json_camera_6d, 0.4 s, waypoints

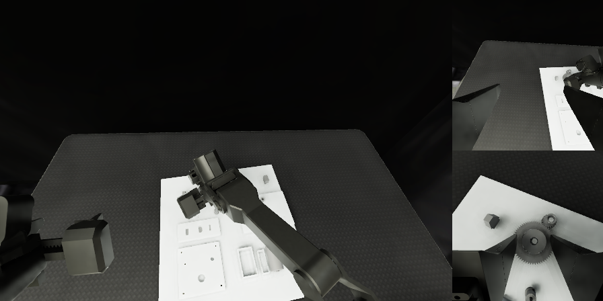R -61 124 624, -33 14 94, 83 -42 35, 45. L -247 112 316, -9 -18 98, 100 -6 8, 86. Camera 602, 3 -62 -79
{"right": {"position": [-0.061, 0.124, 0.624], "rotation": [-0.444, -0.896, -0.023, 0.834, -0.423, 0.354], "gripper": 0.045}, "left": {"position": [-0.247, 0.112, 0.316], "rotation": [-0.045, -0.981, -0.189, 0.995, -0.060, 0.076], "gripper": 0.086}}

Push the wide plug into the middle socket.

{"right": {"position": [-0.060, 0.110, 0.607], "rotation": [-0.444, -0.896, -0.026, 0.835, -0.424, 0.350], "gripper": 0.044}, "left": {"position": [-0.247, 0.112, 0.316], "rotation": [-0.045, -0.981, -0.190, 0.995, -0.061, 0.076], "gripper": 0.086}}
